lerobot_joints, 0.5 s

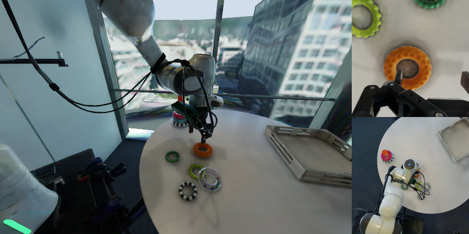R joints -12 27 1 -116 -2 142 2, 591 -121 58, -1 -1 -100, 18 98 -2, 87. Camera 212 -430 424, 56 68 -47, 77 -64 -1
{"j1.pos": -11.9, "j2.pos": 26.7, "j3.pos": 0.5, "j4.pos": -115.9, "j5.pos": -1.7, "j6.pos": 141.8, "j7.pos": 2.1, "grip.pos": 100}

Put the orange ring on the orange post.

{"j1.pos": -13.1, "j2.pos": 31.0, "j3.pos": 1.4, "j4.pos": -114.0, "j5.pos": -0.6, "j6.pos": 144.4, "j7.pos": 0.0, "grip.pos": 99}
